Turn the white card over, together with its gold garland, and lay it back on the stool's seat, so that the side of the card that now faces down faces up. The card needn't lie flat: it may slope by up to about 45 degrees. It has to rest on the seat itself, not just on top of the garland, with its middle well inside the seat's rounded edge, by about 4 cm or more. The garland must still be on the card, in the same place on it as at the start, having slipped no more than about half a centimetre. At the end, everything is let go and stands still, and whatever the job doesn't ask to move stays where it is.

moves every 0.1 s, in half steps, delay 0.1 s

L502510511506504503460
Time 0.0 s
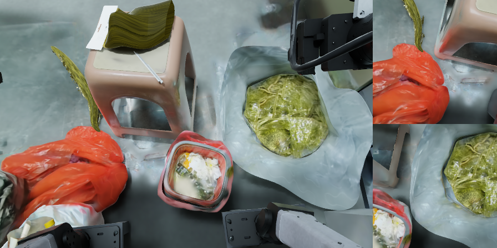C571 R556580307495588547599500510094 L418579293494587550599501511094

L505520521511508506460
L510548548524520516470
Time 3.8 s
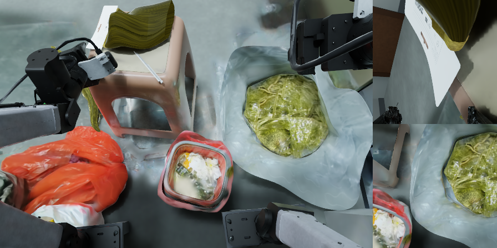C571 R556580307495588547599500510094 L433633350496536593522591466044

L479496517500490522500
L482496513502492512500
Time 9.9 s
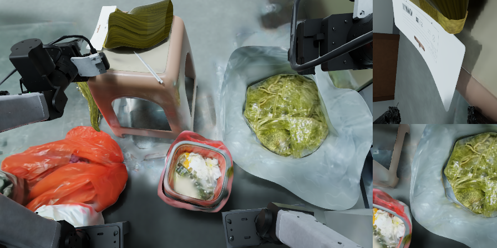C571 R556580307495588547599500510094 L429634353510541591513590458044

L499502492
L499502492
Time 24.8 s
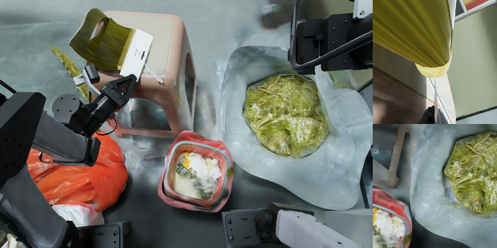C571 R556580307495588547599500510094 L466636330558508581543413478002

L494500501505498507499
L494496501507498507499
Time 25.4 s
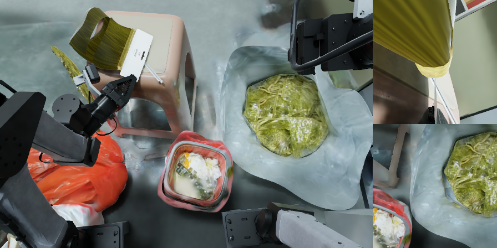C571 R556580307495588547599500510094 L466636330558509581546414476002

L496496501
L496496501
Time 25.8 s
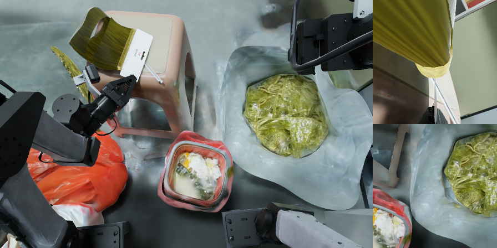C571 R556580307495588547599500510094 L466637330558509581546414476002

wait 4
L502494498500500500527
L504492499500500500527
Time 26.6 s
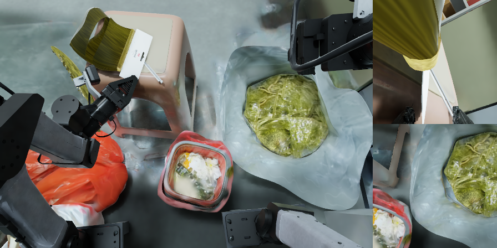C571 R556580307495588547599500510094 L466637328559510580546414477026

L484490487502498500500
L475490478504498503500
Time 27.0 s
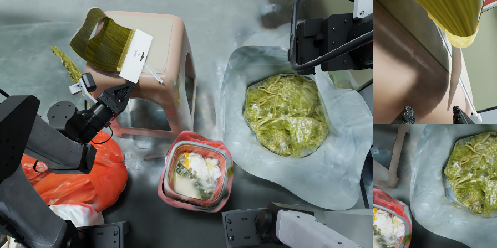C571 R556580307495588547599500510094 L461641323554516582547413486027

L471424453523514532500
L479404452529520549500
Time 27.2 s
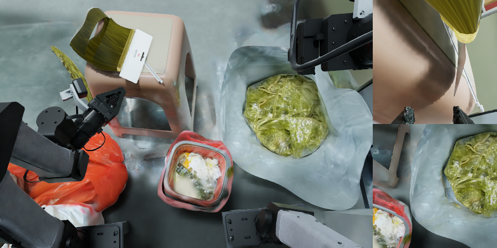C571 R556580307495588547599500510094 L455639317553524581553416491027

L491378466538524555500
L499374482544526556500
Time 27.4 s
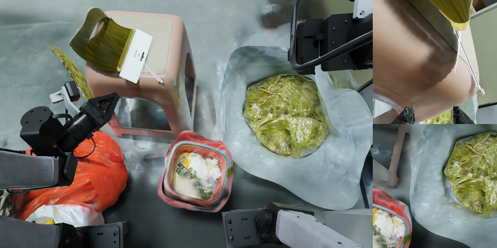C571 R556580307495588547599500510094 L453634314553528580560421488027

L507406497538522539500
L508422515537518524500
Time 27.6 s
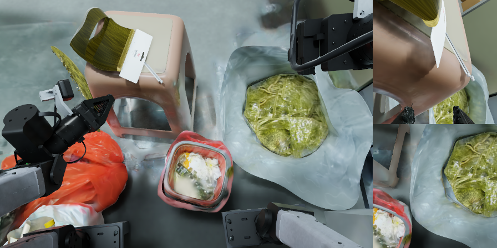C571 R556580307495588547599500510094 L453630311553530579568429482027

L509442522528514513500
L509452518521510507500
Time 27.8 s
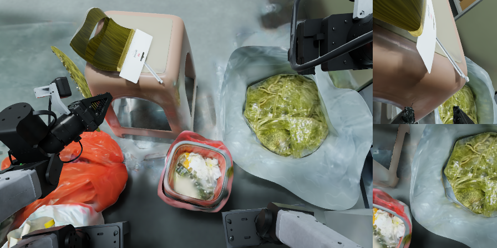C571 R556580307495588547599500510094 L453629311553530579570432478027

L509450520519510505500
L509450520519508505500
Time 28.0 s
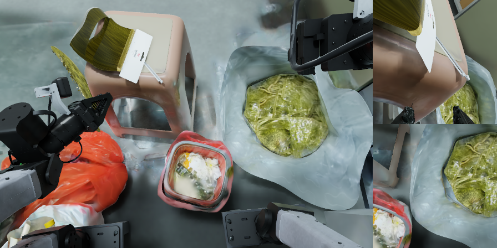C571 R556580307495588547599500510094 L453628312554529579571433476027

L508458515516508503500
L507474505510506502500
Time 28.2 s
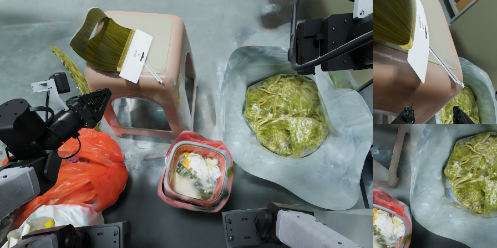C571 R556580307495588547599500510094 L453624313555526580571435472027

L506486503506504501500
L504492503
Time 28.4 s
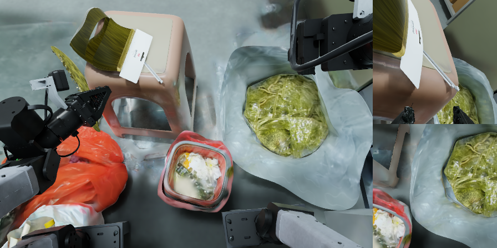C571 R556580307495588547599500510094 L454623313556525579571436470027

L502494502
hold
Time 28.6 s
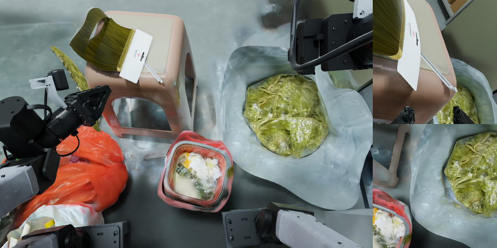C571 R556580307495588547599500510094 L454623314556524579571436470027

hold
hold
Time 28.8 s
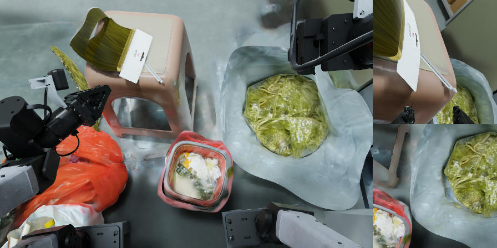C571 R556580307495588547599500510094 L454623314556524579571436470027

hold
hold
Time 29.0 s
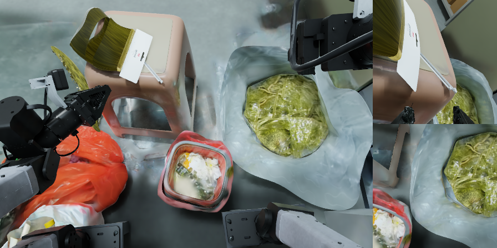C571 R556580307495588547599500510094 L454623314556524579571436470027

hold
hold
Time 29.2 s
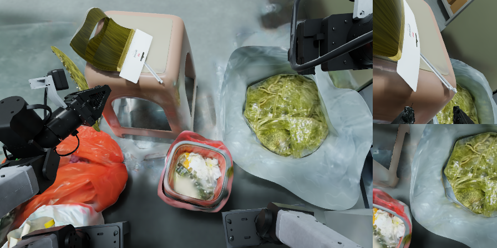C571 R556580307495588547599500510094 L454622314556524579571436470027

hold
hold
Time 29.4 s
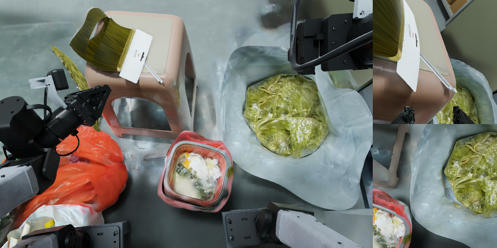C571 R556580307495588547599500510094 L454622314556524579571436470027

hold
hold
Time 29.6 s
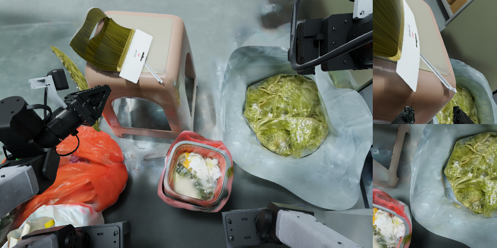C571 R556580307495588547599500510094 L454622314556524579571436469027

hold
hold
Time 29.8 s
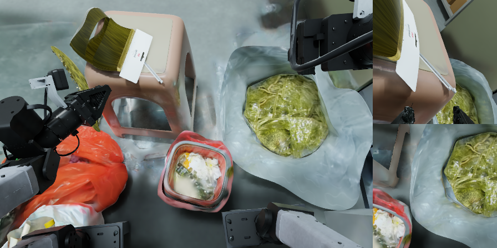C571 R556580307495588547599500510094 L454622314556524579571436469027

done
